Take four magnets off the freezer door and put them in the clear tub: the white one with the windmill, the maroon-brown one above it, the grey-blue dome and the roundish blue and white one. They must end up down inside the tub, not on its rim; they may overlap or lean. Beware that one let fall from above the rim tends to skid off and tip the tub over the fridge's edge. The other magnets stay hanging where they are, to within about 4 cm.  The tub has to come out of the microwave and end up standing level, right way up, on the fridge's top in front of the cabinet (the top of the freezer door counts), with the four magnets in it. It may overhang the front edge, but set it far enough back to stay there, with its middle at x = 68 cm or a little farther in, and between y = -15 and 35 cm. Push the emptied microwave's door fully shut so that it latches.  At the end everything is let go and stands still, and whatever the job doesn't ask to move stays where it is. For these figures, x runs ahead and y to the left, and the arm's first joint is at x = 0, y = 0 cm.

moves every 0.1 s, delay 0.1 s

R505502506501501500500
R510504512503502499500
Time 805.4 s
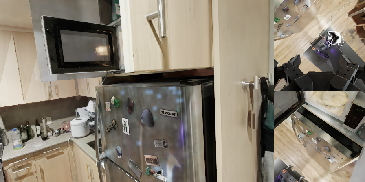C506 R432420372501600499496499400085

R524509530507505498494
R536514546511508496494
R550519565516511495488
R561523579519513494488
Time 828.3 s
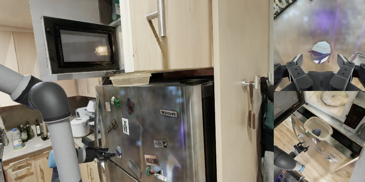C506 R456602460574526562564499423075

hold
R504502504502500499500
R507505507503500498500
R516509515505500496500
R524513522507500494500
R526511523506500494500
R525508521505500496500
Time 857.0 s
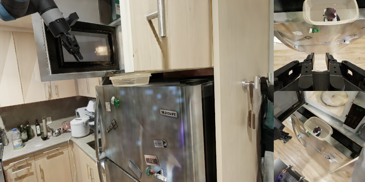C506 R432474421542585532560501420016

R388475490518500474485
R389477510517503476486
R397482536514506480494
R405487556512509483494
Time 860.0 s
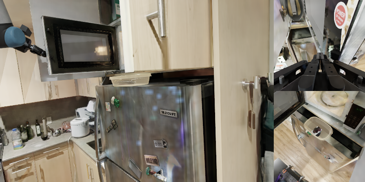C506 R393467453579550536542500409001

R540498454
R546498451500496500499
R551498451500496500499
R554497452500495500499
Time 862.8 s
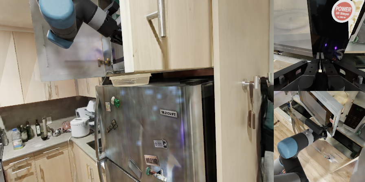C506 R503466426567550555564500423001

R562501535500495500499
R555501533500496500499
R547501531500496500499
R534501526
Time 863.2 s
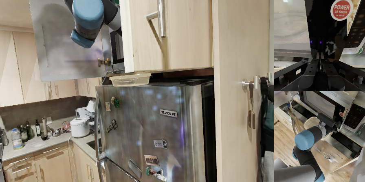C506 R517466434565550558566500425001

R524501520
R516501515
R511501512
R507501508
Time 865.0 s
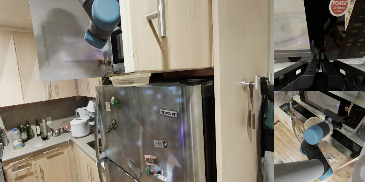C506 R523466438564550559568500426001

R499497500
R499498500
hold
hold
hold
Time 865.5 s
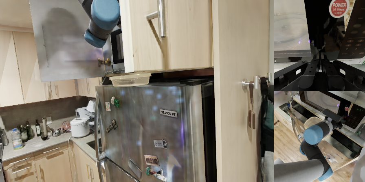C506 R523466438564550559568500426001

R495499496500500499514
R491498492500500499512
R480495484500500500540
R472493477500500500540
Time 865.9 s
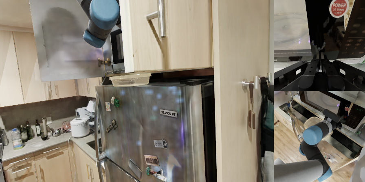C506 R521465437564549559568500426013

R464492471500500500540
R460491467500500500540
R463492470500500500540
R468493474500500500540
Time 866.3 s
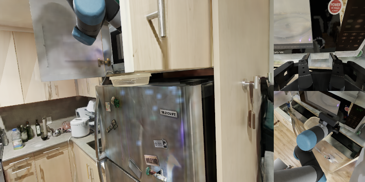C506 R513463430564549559568500427052

R478495482500500500533
R486497489500500500531
R493499494500500500519
R497500497500500500505
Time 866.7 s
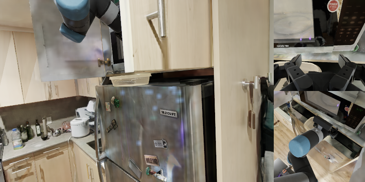C506 R508462425564549559568500427085

hold
hold
hold
hold
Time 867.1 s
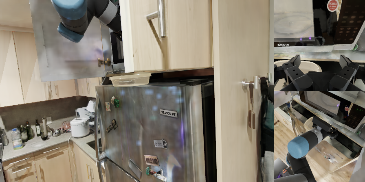C506 R507462425564549559568500427085

hold
hold
hold
hold
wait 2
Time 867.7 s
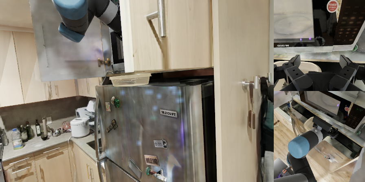C506 R508462425564549559568500427085

hold
hold
hold
hold
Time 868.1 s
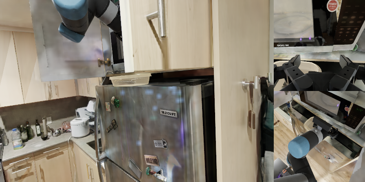C506 R508462425564549559568500427085

hold
hold
hold
hold
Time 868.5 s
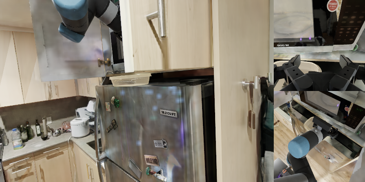C506 R508462425564549559568500427085

hold
hold
hold
hold
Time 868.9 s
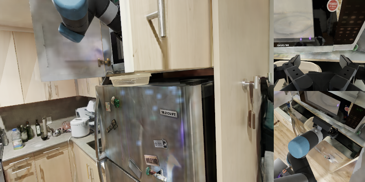C506 R508462425564549559568500427085

done
